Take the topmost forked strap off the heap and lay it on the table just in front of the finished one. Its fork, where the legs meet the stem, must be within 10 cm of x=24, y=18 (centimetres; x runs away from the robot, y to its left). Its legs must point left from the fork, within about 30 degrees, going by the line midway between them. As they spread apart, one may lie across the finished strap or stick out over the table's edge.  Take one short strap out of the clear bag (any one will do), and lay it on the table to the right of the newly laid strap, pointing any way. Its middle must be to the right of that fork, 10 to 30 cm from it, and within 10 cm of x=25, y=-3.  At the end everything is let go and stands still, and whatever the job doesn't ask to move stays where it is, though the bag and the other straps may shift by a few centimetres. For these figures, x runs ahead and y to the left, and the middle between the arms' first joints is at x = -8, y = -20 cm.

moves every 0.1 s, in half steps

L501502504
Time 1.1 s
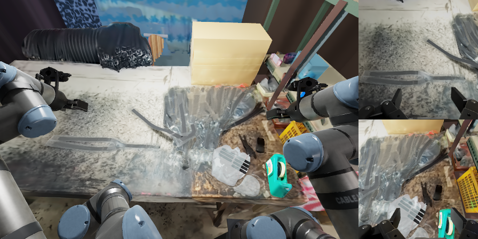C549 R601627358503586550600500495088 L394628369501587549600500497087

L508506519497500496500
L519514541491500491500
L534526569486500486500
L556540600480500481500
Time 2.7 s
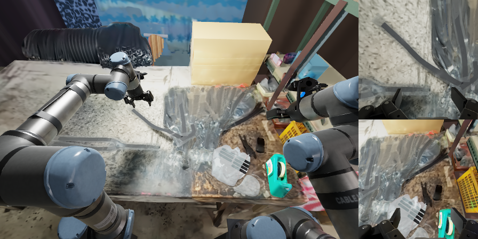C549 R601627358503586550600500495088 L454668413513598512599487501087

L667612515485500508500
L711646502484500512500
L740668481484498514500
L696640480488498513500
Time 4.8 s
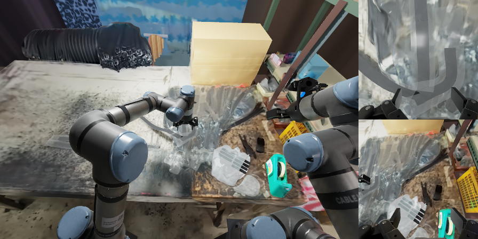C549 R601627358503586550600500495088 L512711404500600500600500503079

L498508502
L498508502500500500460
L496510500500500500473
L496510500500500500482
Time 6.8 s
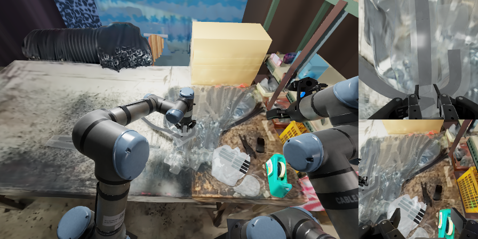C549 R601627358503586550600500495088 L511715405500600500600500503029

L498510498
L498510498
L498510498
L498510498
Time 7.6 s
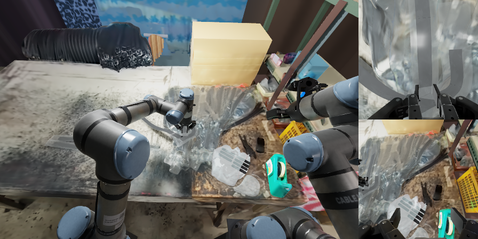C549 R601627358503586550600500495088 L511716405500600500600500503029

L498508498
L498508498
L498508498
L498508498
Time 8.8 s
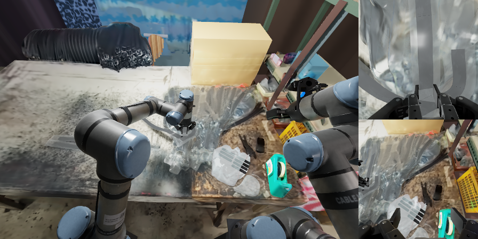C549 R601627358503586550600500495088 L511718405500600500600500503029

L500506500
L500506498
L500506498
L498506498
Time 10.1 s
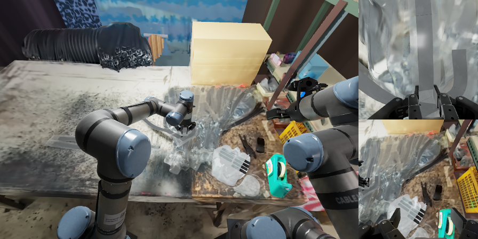C549 R601627358503586550600500495088 L511719405500600500600500503029

hold
hold
hold
hold
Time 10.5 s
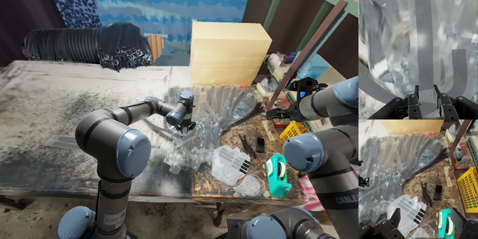C549 R601627358503586550600500495088 L511719405500600499600500503029

hold
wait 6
L500500498500500500471
L500500498500500500471
L500500498500500500471
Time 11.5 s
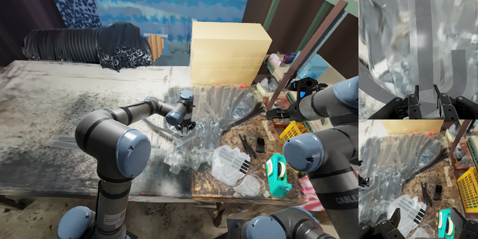C549 R601627358503586550600500495088 L511719405500600500600500503024

hold
L500500500500500500480
L500500500500500500480
L500500500500500500480
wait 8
L500474500
L500448500
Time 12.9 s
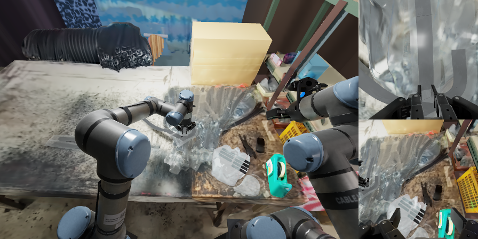C549 R601627358503586550600500495088 L511718405500600500600500503020

L496402500
L494362501
L484334500
L472318501
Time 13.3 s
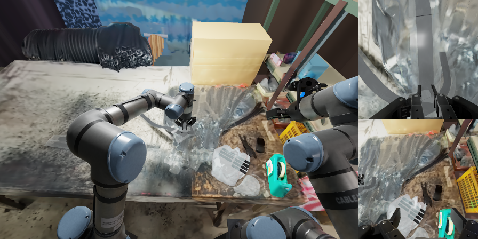C549 R601627358503586550600500495088 L510704405500600499600500503020

L474356499
L460356497
L448354498
L430344495
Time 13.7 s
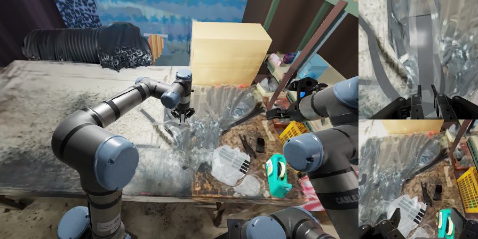C549 R601627358503586550600500495088 L506686405500600499600500503020

L414336495
L428374495
L418376494
L410376495
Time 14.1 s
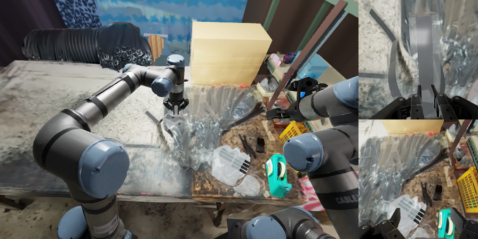C549 R601627358503586550600500495088 L497669404500600499600500503020

L396364493
L386354492
L408386493
L406382492
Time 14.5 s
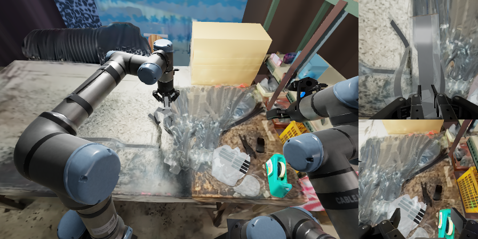C549 R601627358503586550600500495088 L484654403500600499600500503020

L402380492
L392366493
L384356492
L408386495
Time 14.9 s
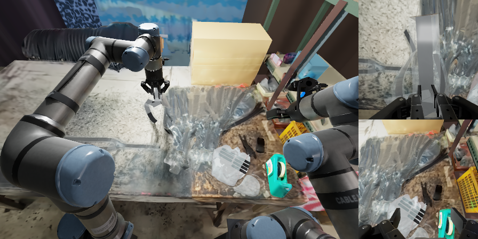C549 R601627358503586550600500495088 L472639402500600499600500503020

L406384492
L402380492
L392368493
L384356492
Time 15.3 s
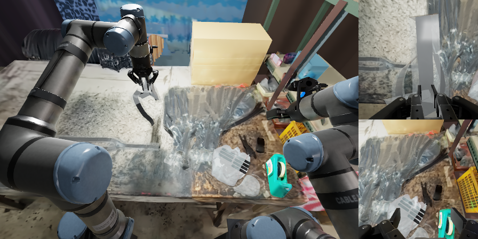C549 R601627358503586550600500495088 L461624402500600499600500503020

L408386493
L436420494
L462456495
L482480500
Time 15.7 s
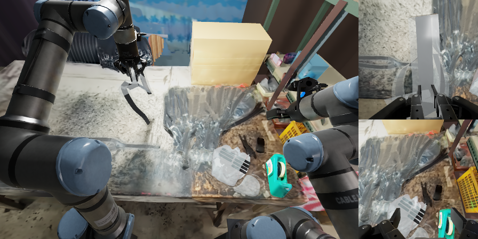C549 R601627358503586550600500495088 L451612401500600500600500503020

L492494501
hold
L504506502
L506508501
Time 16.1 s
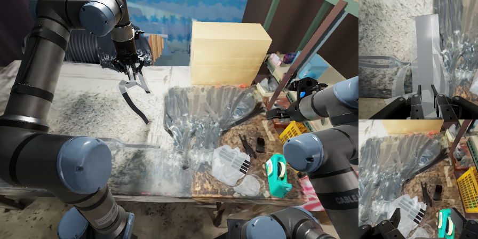C549 R601627358503586550600500495088 L450611401500600500600500503020

L508508501
L506508501
L506506501
hold
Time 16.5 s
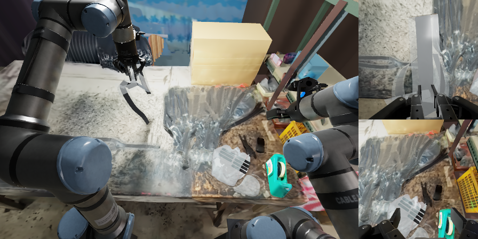C549 R601627358503586550600500495088 L451612401500600500600500503020

hold
hold
hold
L498496500
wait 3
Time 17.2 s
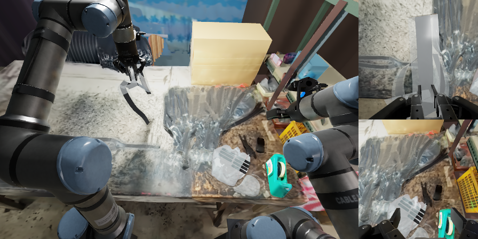C549 R601627358503586550600500495088 L451612401500600500600500503020

hold
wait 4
L493504505
L469506520504496500490
L432510542508490501490
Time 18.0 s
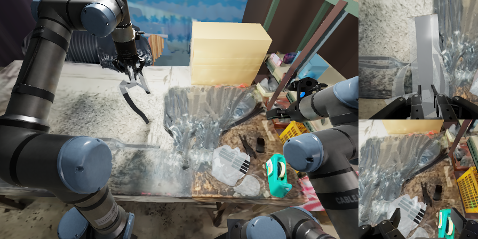C549 R601627358503586550600500495088 L450612402500600500600500503020

L385514568512484501490
L332516590516478502490
L275520605522472505490
L310516583518478504490
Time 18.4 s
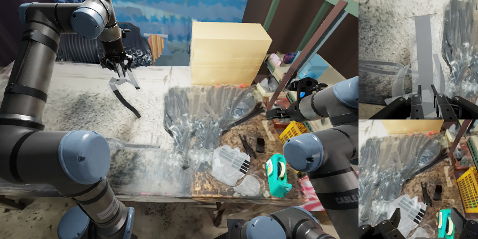C549 R601627358503586550600500495088 L432614412499600506599500511020

L266518584521472507490
L219520576523468509490
L267516558519474508490
L210518547521468513490
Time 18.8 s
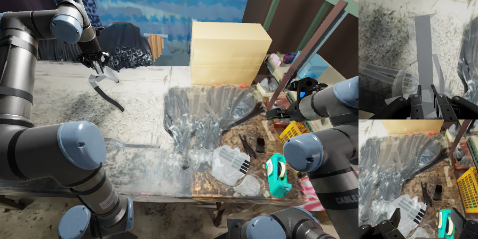C549 R601627358503586550600500495088 L403617422495599514597501523020

L281512527515476510490
L220514514518470514490
L284510504515476512490
L214514483518468516490
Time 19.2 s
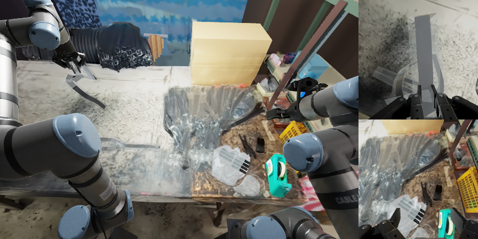C549 R601627358503586550600500495088 L373619425488597520594504534020

L279510479513476512490
L208512450516468518490
L274510454510476515490
L210510416513468522490
